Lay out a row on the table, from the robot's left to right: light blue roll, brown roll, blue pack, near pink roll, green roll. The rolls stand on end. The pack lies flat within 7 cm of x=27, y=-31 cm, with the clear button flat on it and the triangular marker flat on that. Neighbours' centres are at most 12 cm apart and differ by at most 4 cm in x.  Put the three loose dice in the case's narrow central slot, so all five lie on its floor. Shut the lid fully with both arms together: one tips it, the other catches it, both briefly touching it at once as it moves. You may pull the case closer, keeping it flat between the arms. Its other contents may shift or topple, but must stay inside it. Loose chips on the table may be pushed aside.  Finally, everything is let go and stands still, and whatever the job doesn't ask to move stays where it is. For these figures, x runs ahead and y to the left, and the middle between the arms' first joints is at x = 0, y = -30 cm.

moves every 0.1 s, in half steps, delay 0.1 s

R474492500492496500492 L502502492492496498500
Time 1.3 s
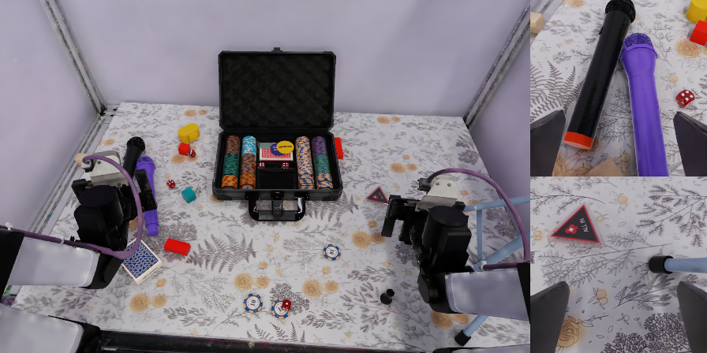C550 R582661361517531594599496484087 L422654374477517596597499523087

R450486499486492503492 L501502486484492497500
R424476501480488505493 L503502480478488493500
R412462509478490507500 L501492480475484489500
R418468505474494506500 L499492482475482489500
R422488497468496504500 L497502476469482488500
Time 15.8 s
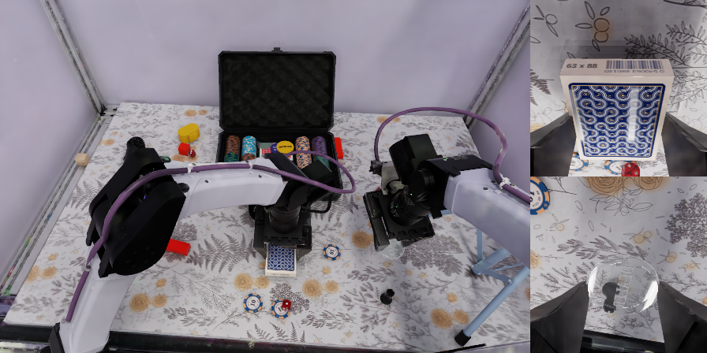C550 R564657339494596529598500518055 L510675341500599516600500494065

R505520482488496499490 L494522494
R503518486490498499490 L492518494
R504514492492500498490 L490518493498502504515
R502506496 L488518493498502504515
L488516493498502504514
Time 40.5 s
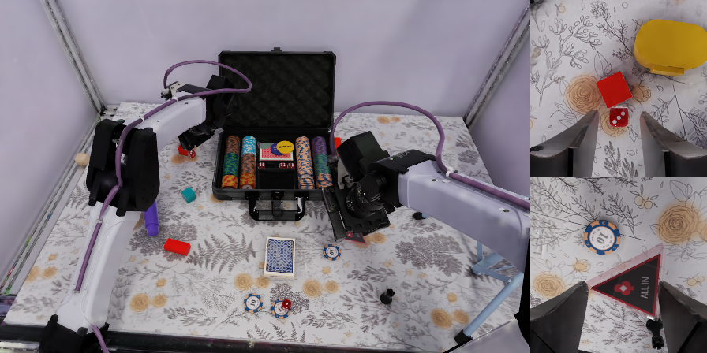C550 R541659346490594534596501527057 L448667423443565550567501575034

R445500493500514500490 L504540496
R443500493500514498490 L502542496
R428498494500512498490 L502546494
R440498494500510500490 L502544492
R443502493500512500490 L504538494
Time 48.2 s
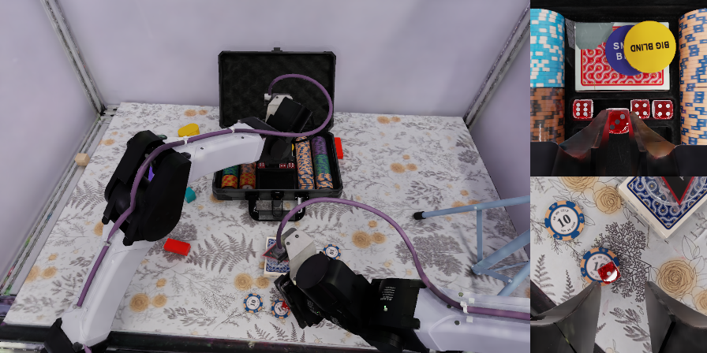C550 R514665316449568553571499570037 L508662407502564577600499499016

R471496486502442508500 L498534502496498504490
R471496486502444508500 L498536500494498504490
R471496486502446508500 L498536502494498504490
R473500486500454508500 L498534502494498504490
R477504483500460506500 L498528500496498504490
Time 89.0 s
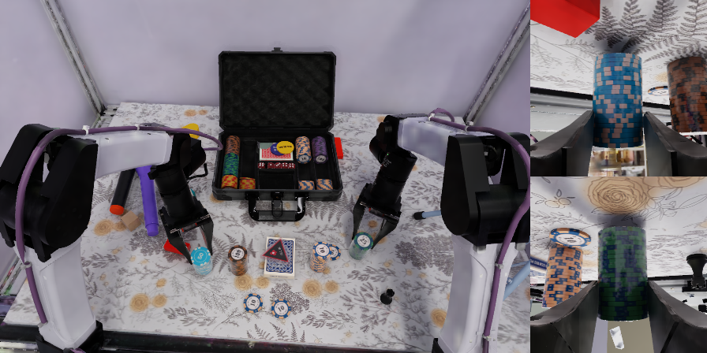C550 R554667346477591466588504452039 L468666335520591463589499545039

R492486430457500511490 L497492484492500502490
R492488428457500511490 L495496490
R492488432458500509490 L498498496
R494484440464500506490
R499480448472500504490
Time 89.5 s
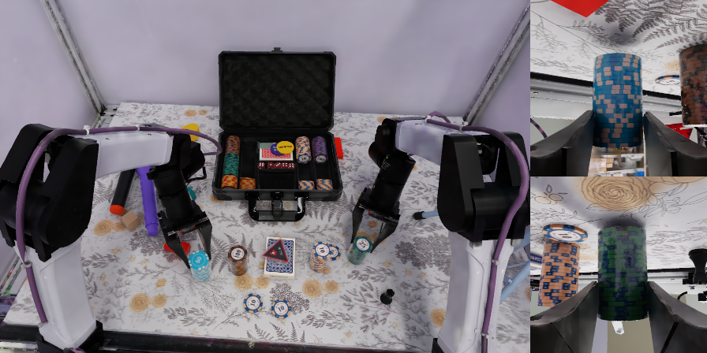C550 R553668342474587458588504452039 L467664332520589459589501545039

R501478456478500501490
R502482464482500499490
R502486474488500497490
R503490486494500498490
R502494494
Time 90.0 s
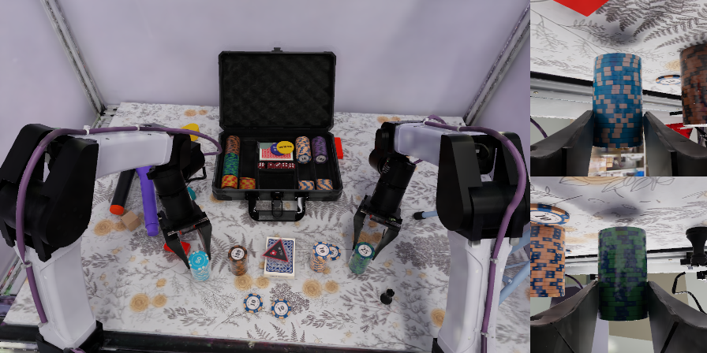C550 R553666337473582450588500452039 L467664332520589459589501545039

hold
hold
hold
hold
hold
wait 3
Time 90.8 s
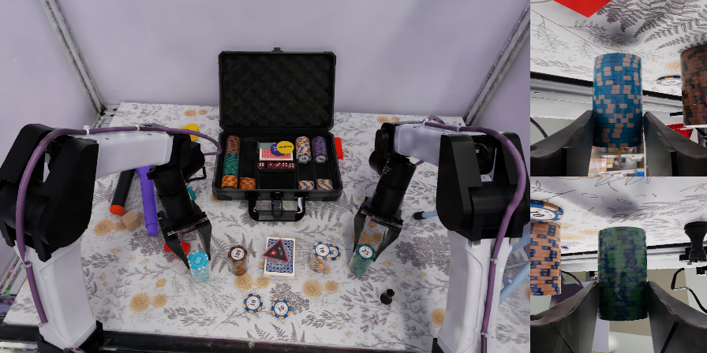C550 R553666337473582449588499452039 L467665332519589459589501545039

hold
R502510504504500498490 L498510506
R502520506508500496490 L498518508500498498490
R504530508510500495490 L497526510
R505536512512500493490 L495534510496500498490
R503530514512500493490 L494530508
R503522514510500495490 L494526506
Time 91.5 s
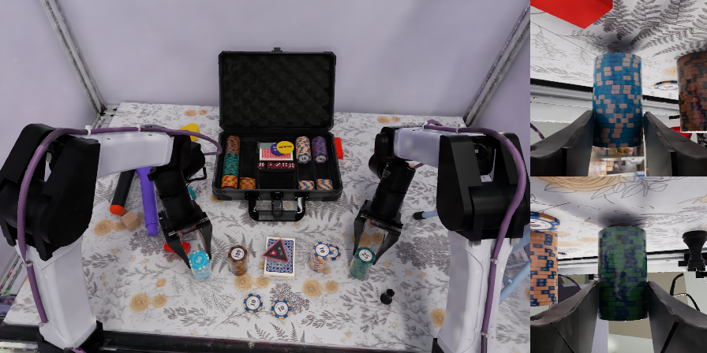C550 R554669336473583451588500452039 L467667333519589459589501545039

R501516512508500496528 L496516504498500498527
R501512510506500496528 L496510504500500496527
R500510508504500496527 L496508502498500496526
R500510508504500496500 L496508502
R503498512511500491500 L494496506506502502500
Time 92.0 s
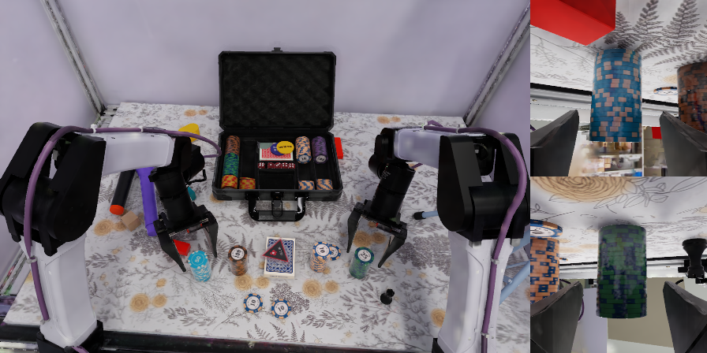C550 R554669337474584452588500452066 L467668334520589459589501546065

R507484518521500487500 L494482508514502507500
R511464523533500482500 L491462515527502514500
R514448529543500477500 L489440521541502522500
R512442535548498473500 L486424531550502527500
R511444541550496471500 L486418537554500529500
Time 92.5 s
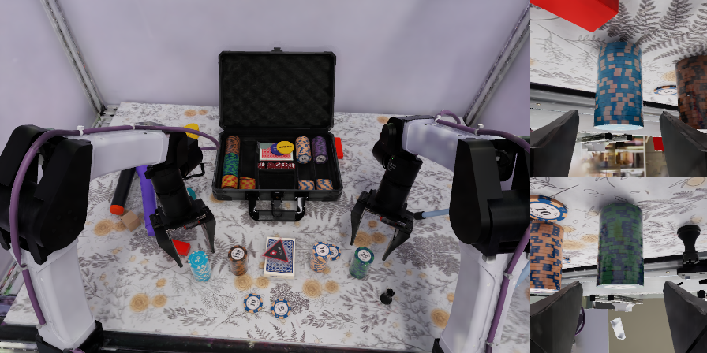C550 R555660339481593467587501451066 L465662335515594471590499544065

R503458552548492471500 L488430565554504531500
R498468566548488471500 L489440585554508531500
R498486564539490478500 L491460575542506524500
R493488577539486482460 L493472583537508522468
R489488583541484483460 L493480587535512520468
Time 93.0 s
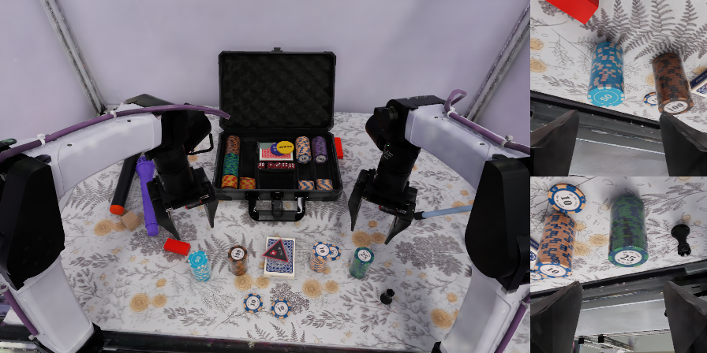C550 R554653343495599486591499458056 L465652345503600495592499540057

R485486585541484485460 L498482594535514518476
R479484589545480485472 L500482604539520518500
R478482592547478487477 L503480610543522517500
R481480589545478487491 L507480608543522515500
R480476595549476489500 L507476616547522513500
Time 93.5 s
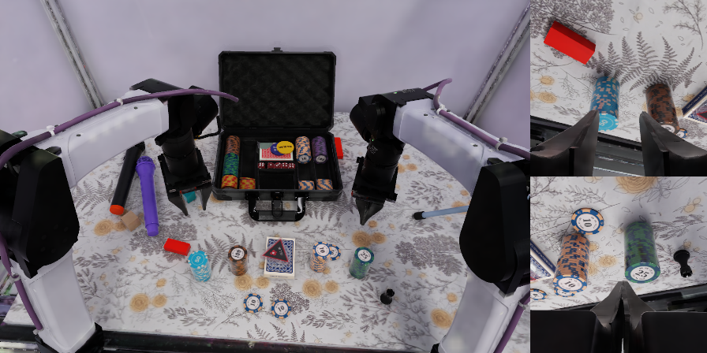C550 R551651351503600502594498467000 L464649358495599510595501531033

R478472602551474489500 L509474620547522513500
R480472597550476491500 L509474616545520511500
R476466602554476493500 L511472622549520511500
R472464606556474493500 L512470624553520511500
R474464600554476493500 L511468618551518509500
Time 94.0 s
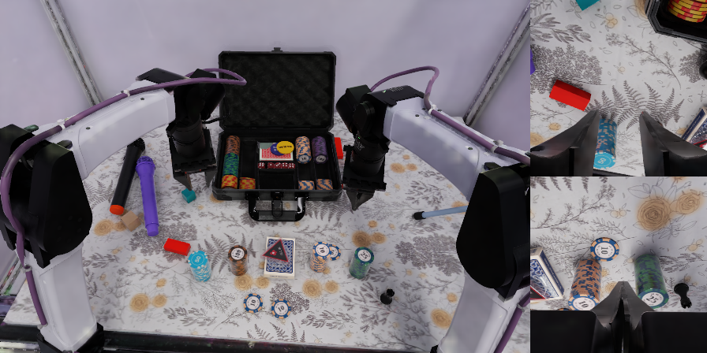C550 R548649360506598520598499478000 L465647372493596528598501519033

R470462606556476493500 L514462625557516509500
R469460610558478494500 L514456633561512508500
R474464600554482495500 L513458621555508507500
R468462604558482494500 L514454625559506506500
R467460608560482494500 L514450631562506504500
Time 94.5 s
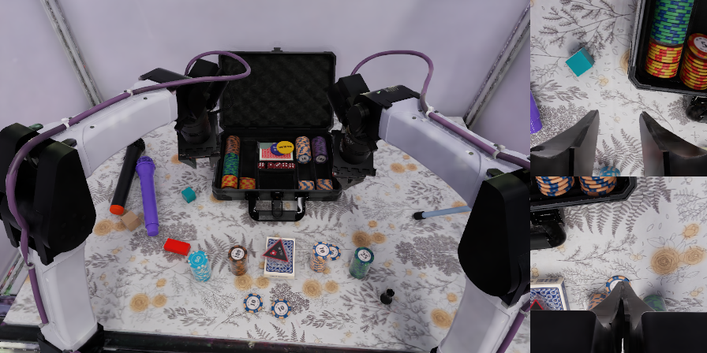C550 R543645370504591542599500490000 L467645386494588548599502510033

R470464598554486495500 L511450618556504503500
R466460604558488496500 L509448622560504502500
R465454610562490498500 L505452622560502504500
R470456598556492499500 L504460606552500505500
R464446604562492498500 L507456614556500505500
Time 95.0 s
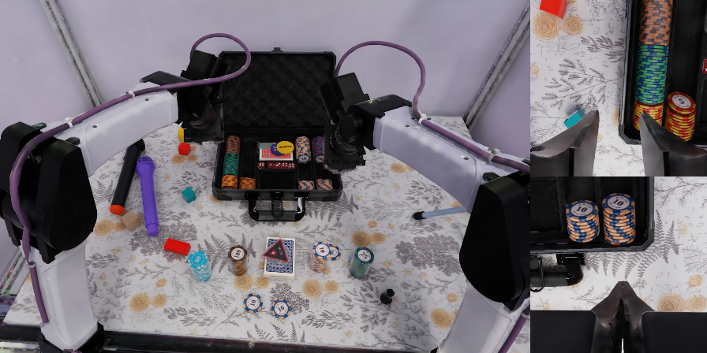C550 R539643381501580560600500497000 L469640401496573568600501504033

R463440610566492500500 L507452620560500502500
R466444598558492500500 L504454604554500501500
R462438602562492500500 L503450610558500500500
R461436609566494502500 L505442614562500500500
R466448596558494500500 L506442602558498498500
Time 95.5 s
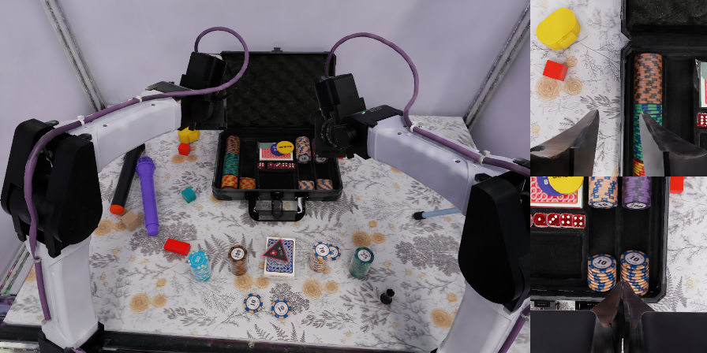C550 R534638393498563578600500503000 L470638415499557582600502500033

R464452594556494501500 L507442608554498497500
R466456592554496501500 L505440612552498497500
R464464594554496501500 L505436620554498495500
R462466595556496503500 L506428628550498495500
R462462593556494503500 L508420624546500493500
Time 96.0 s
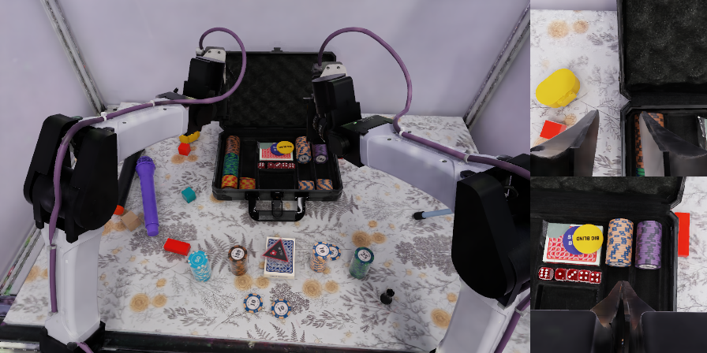C550 R529634404493544590600500507000 L470640430499543590600505499033

R463458586554496503500 L509414614540500492500
R472458568546496503500 L507422582534498492500
R472456564544496503500 L506434566528498492500
R474456560544496505500 L507444554522498493500
R471460558542496505500 L507448554522498493500
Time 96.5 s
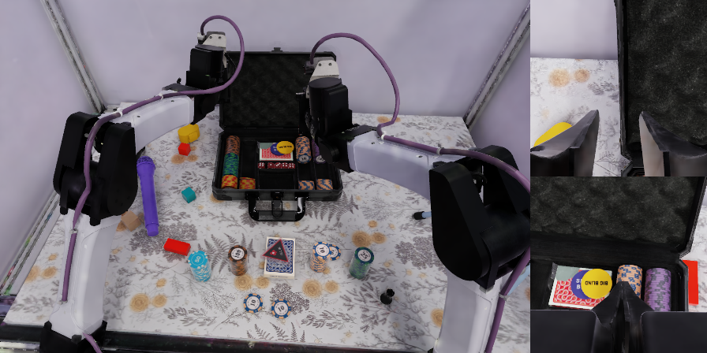C550 R526631413491527596600500510000 L471635444500533594600503498033

R473464554538496504500 L503456546518498495500
R477462548536498504500 L498462536516498495500
R479456543534498506500 L500462528514498497500
R479452543534498506500 L501458524516496495500
R477450544534498506500 L501454520516496495500
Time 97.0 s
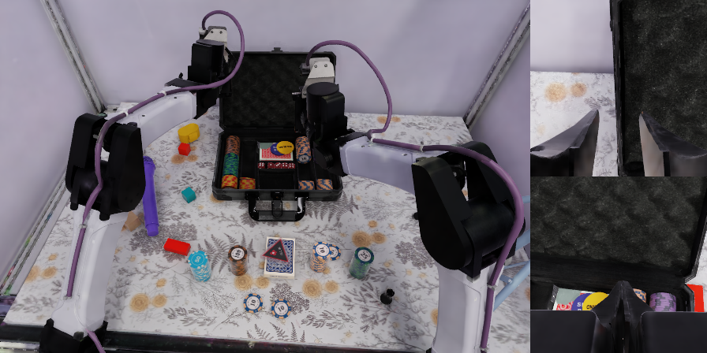C550 R524632417490519598599499511000 L471635448501533594600503498033

R477450544534496506500 L501456520518496495500
R478450539532496506500 L501458520518496495500
R482452533530498506500 L501456520518496495500
R484452529528498506500 L501458518518496495500
R486454527526498504500 L501462516516498495500
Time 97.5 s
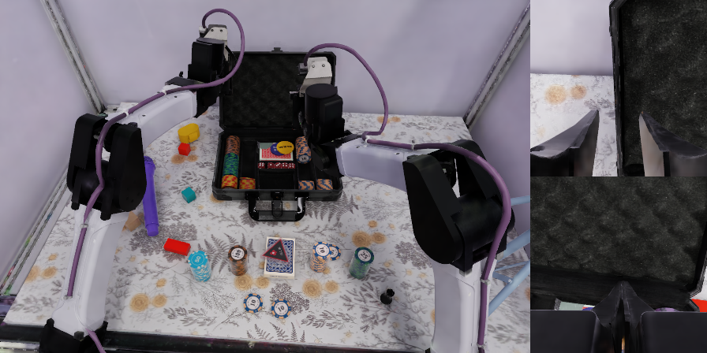C550 R523631420489513598599499512000 L471633449501531595600502498033

R487458525524500505500 L501472510512498497500
R487460525522500505500 L498482506508498498500
R489464521520500505500 L498490504
R493466514516500505500
R494468506514500505500
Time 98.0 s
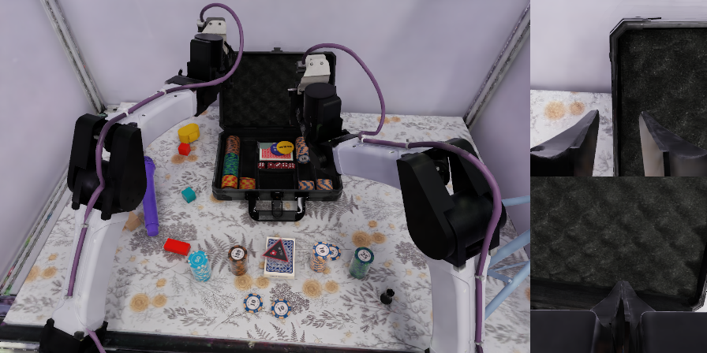C550 R522629422488508599599498512000 L472629451501525597600500499033

R496472504510500505500 L500504498
R498480502508500504500 L500506498
R498490500 L500506498
L500506498
R500504498 L500506498
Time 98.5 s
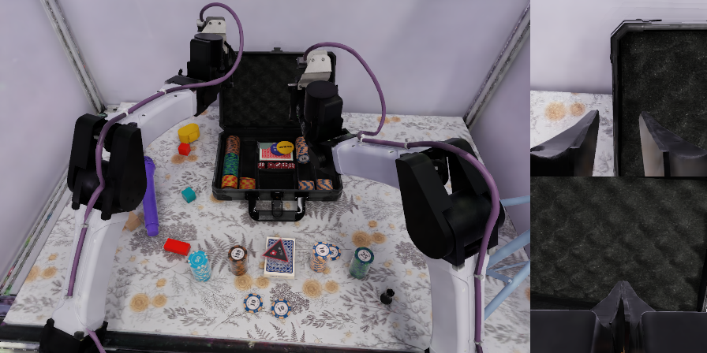C550 R521625423488501599599500512000 L471629451501525597600500499033

R500506498 L500506498
R502506498 L500506498
R502506498 L500506498
R502506498 L500506498
R500506498 L500506498
R500506498 L500506498
R500506498 L500506498
R500506498 L500506498
R500506498 L499518514498500500494
R500506500 L496534532498500500494
R502506500 L495548550498500500492
R500506500 L492554561498500500495
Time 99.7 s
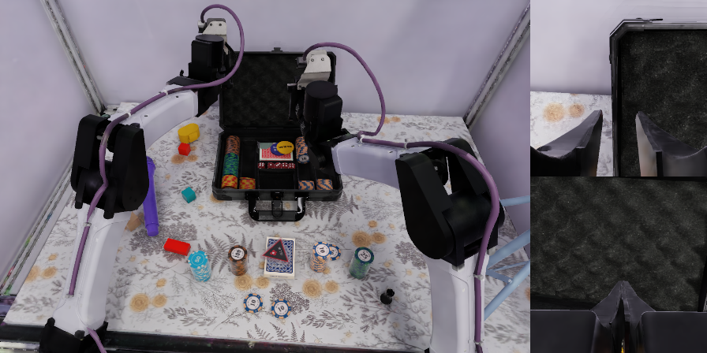C550 R521625423488502599599500512000 L471633454500525597600501500027

R500506500 L491546555
R502504500 L497534546
L502512526500502500494
L497518514496502502494
L492524504494502502488
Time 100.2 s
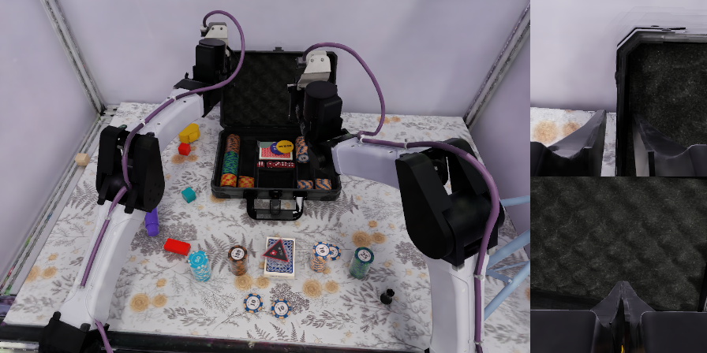C550 R521625423488502599599500512000 L472637462500523597600499500018

L492524502494500502489
L490526503494500504491
L488526503494498504494
L488498493500498504495
L485470485506498504495
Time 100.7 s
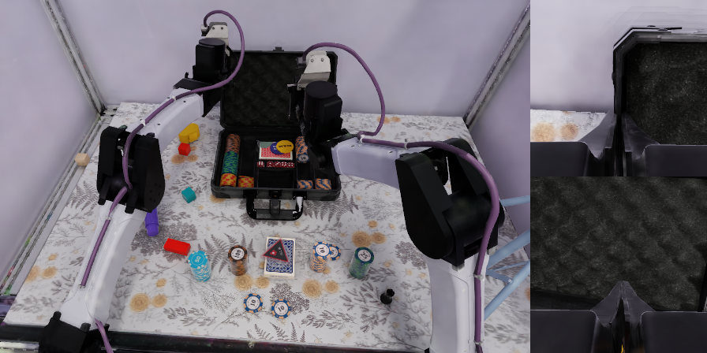C550 R521625423488502599599500512000 L472637462501524597600500499005

L482448471516498503495
L479424457524498501495
L482420443534496502504
L488418439546498501500
L498416434558500502500
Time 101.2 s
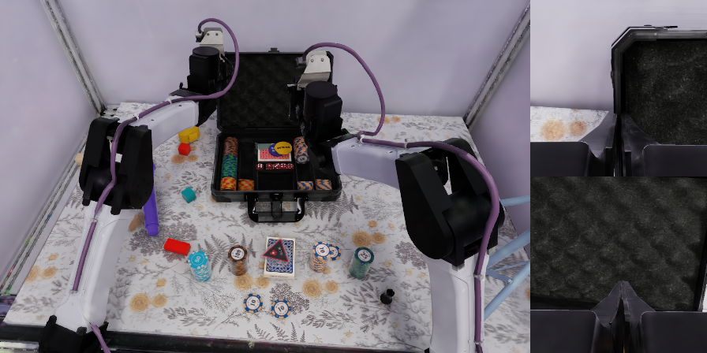C550 R521625423488502599599500512000 L468636456500514599600500500005

L508420427564502502500
L511428421568500502500
L511440421564500502500
L510452437550500501500
L509464443542500501500
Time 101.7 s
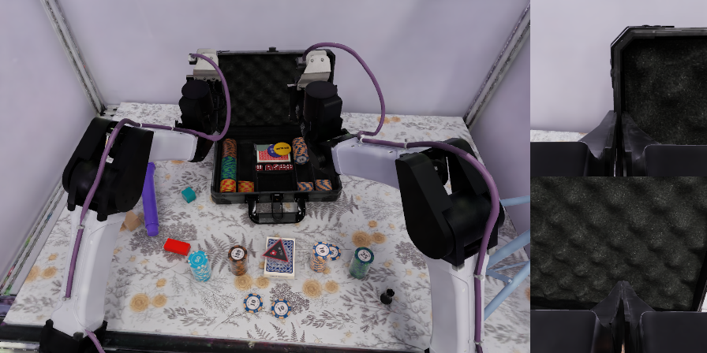C550 R521625423488502599599500512000 L468629445500479598600500500005

L509474447536500502500
L509480449536500500500
L509484453532500500500
L510490459524500501500
L508494463516500501500
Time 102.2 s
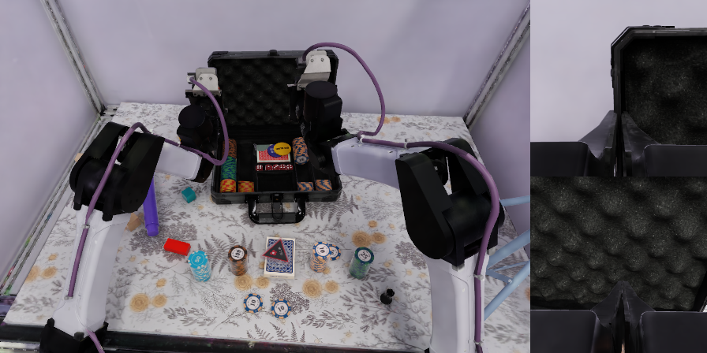C550 R521625423488502599599500512000 L468627438499463593600500501005

L506496466512502501500
L506500468508502500500
L506502468506502500500
L506504474
L507504480
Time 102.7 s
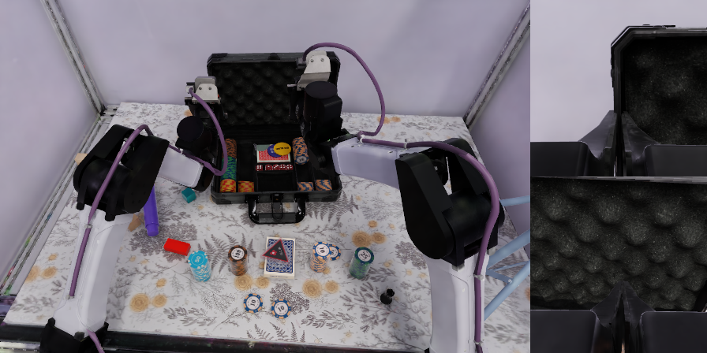C550 R521625423488502599599499512000 L468627435500457590600500500005

L507506486
L507506488
L507506488
L507506488
L507504490
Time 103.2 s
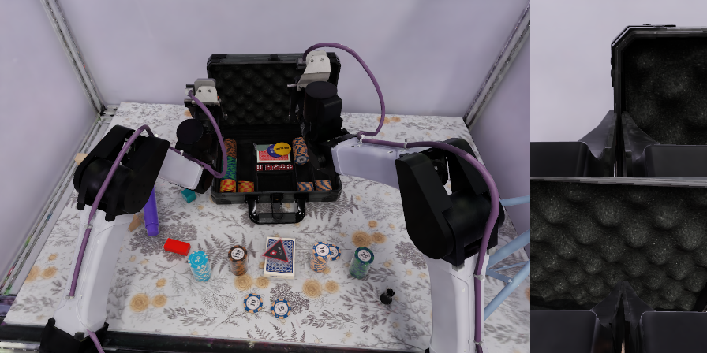C550 R521625423488502599599499512000 L468627434500456590600500500005

L506506494
L506506498
L502506500
L502506502
L502506502
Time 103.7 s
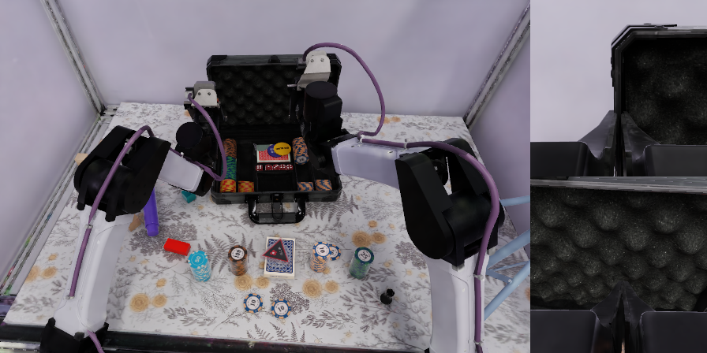C550 R521625423488502599599499512000 L468627432500455589600500500005

L502506504
L502506504
L502506502
L502506502
L502506502
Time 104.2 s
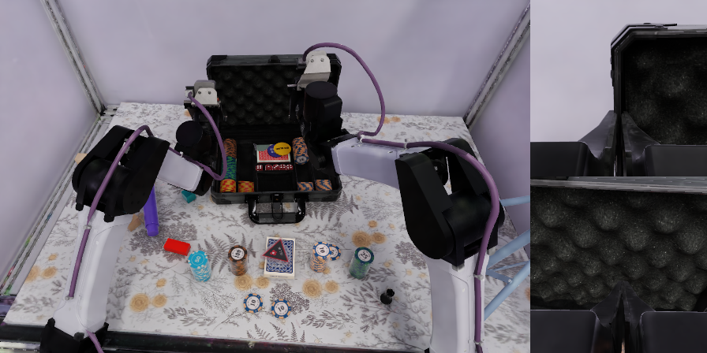C550 R521625423488502599599499512000 L468627433500457590600501500005

L502506502
L502506502
R500500492500500500508 L499504490496498502508
R499502484 L497502480494496500500
R499502478500498500500 L498504462490496501500
R496488474 L497500452490496501500
R494468474508496504500 L497500446492496498500
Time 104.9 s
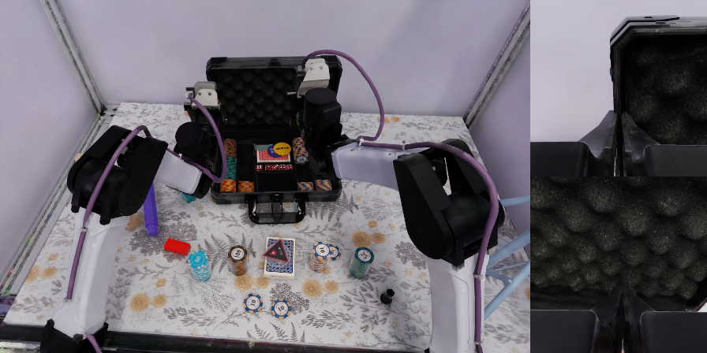C550 R522633421488508599599498512000 L468628428500461592600501501005

R492452472510496505500 L497496446494498498500
R493438476514496507500 L497496444494498498500
R493434480514498507500 L495494444494498498500
R495440482514498507500 L495494446496498496500
R495448480512498507500 L495490450498498496500
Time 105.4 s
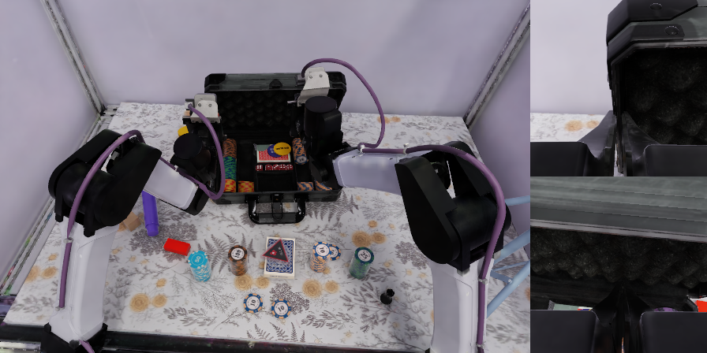C550 R521633417487509599599497514000 L468632417500471596600503501005

R494456474512498505500 L495486456502498494500
R494456470512498507500 L495482458502498494500
R494454468510500507500 L496478462504498494500
R498448468508500507500 L496478462506498494500
R498442472508500507500 L496480464506498492520
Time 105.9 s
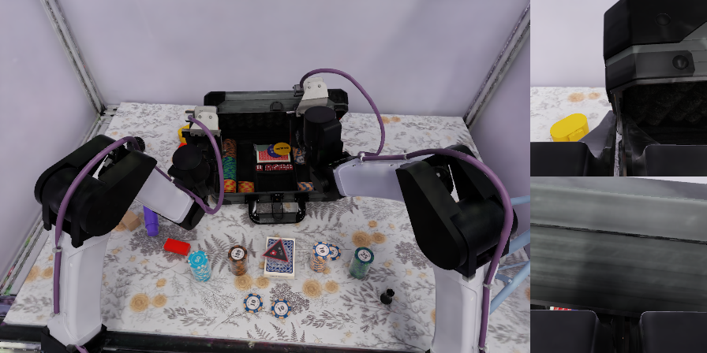C550 R521638412486512598599496515000 L468637409500479598600505501005

R498440472509500509500 L496484462506498492520
R498444474507502510500 L497486458505498490516
R498460472502502508500 L499474454509498485500
R498478466496502506500 L489464457511498483500
R500490462492502506500 L478462461513500481500
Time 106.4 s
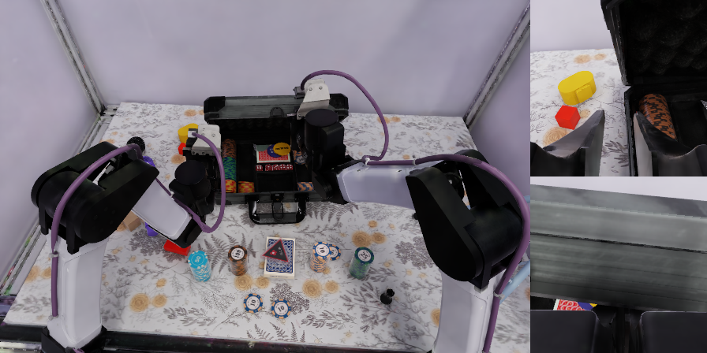C550 R521636407485513598599496516000 L467648399499492600599511502025

R501498454490502505500 L451448479517500479534
R501502452488504505500 L427438492521500479534
R501498456490504507500 L426426507523500479525
R501504456488504507500 L425414517529504480500
R501508452486504507500 L435408522531508480500
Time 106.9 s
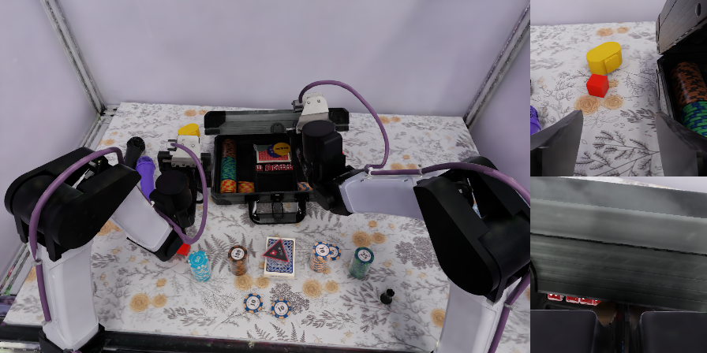C550 R521643399485523596599496516000 L453650395494497600599509506058

R501504458488504507500 L449412521531510484500
R501510456488506505500 L448404529533510484500
R501516458486506505500 L450396535535512486500
R502522460488506505500 L468402530535512488500
R502524464490506507500 L487408523533512488500
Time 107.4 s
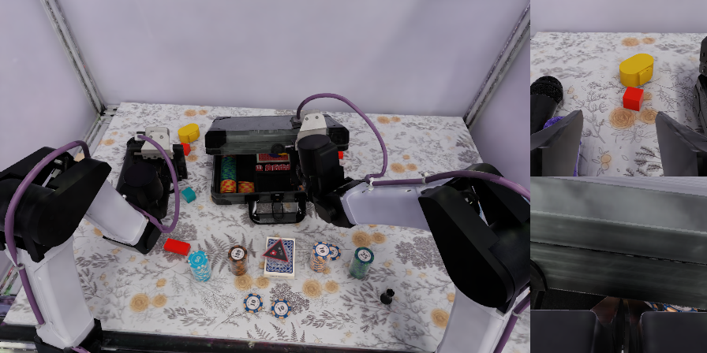C550 R521652389486536592598496517000 L439647399493495600600506507058

R502518474496506508500 L513414515531512490500
R501510484502506508500 L519416513531512490500
R500506494507506510500 L517416513531508490500
R496504500511508511500 L513414513531508490500
R494504504515508513500 L511416511531506490500
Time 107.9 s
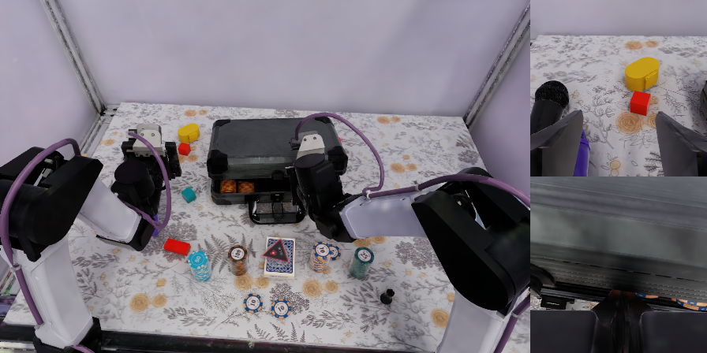C550 R522662382486543589598495518000 L439646400497494600600505504058

R494506506515508513500 L509422509530504492500
R494504498513506511500 L504438506524502493500
R493506488509506509500 L500462502516500495500
R495508478504504506500 L498478500510500497500
R494512470 L498490500506498500500
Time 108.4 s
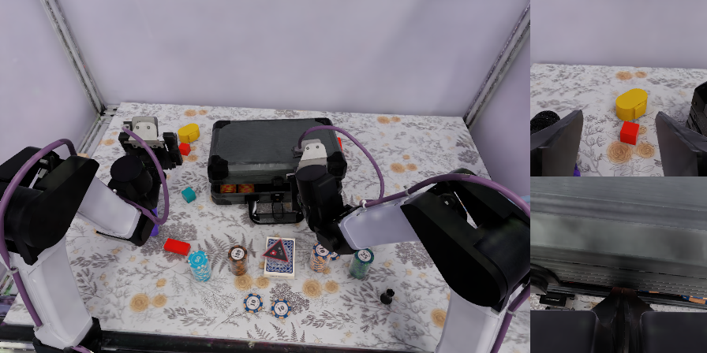C550 R521662381487536592599498515000 L441637401499482598600501502058

R496514464 L498496500
R497514458 L496504500
R499504450494500500500 L496508500
R503484450 L498510500
R503458452 L498510500
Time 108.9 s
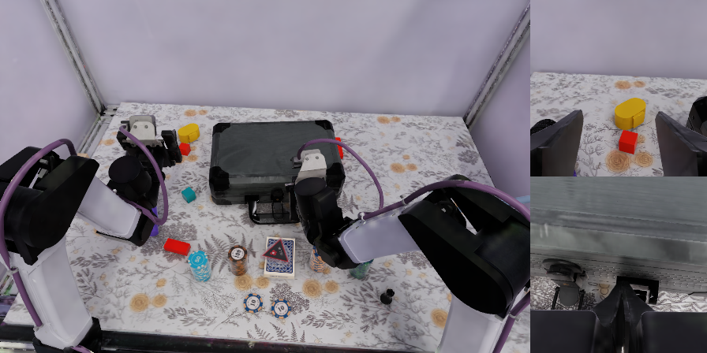C550 R520663375485536592599498517000 L441635401499480598600500502058

R506436462496506502500 L498510500
R505434478500506504500 L498510500
R507438486500508504540 L498510500
R506450492498506502540 L498510500
R504454494498506500540 L498510500
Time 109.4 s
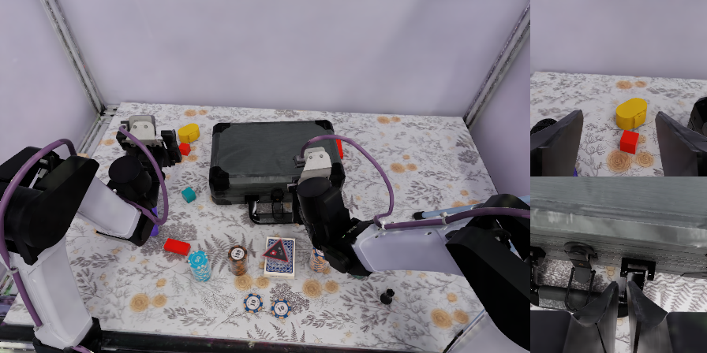C550 R521656369485537592599498517038 L441635401498480598600500502058

R498446498500506504522 L500510502
R494440502502506506518 L500510500
R494444502504506506509 L500510500
R496448502504506506500 L500510502
R496450502504504506500 L500508502
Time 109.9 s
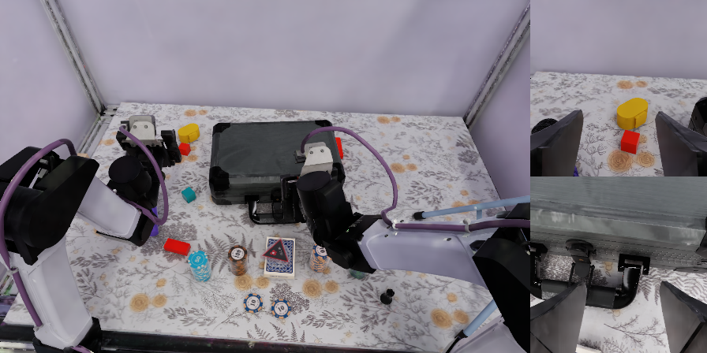C550 R521651367486539591599497516060 L441635401498480598600500503058

R496448504504504506500 L502508500
R494448506504504508500 L502504500
R492452506504504508500
R494458506504504508500
R494464506504504508500
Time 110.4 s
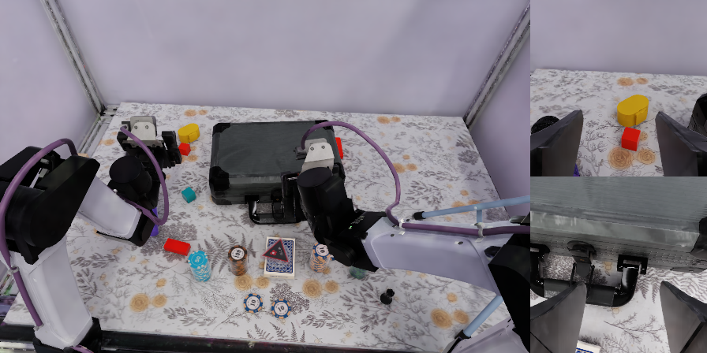C550 R522649367486539591599496517060 L441636401498481598600501503058

R494464506506504508500
R493462508506504508500
R493462508506504508500
R493464508506504508500
R496474504504504506500
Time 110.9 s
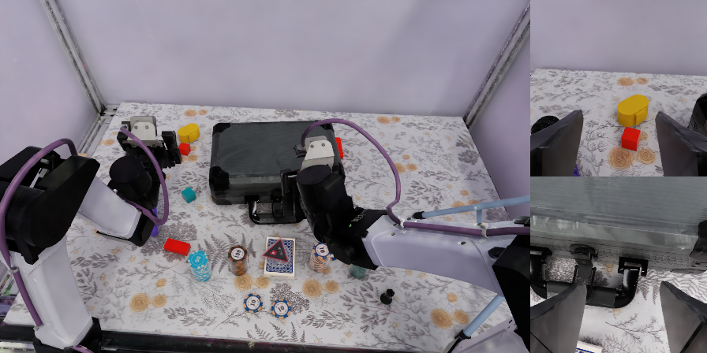C550 R521646368486537592599498516060 L441636401498481598600501503058

R500490502
R502504500
R502506500
R500506500
R500504500
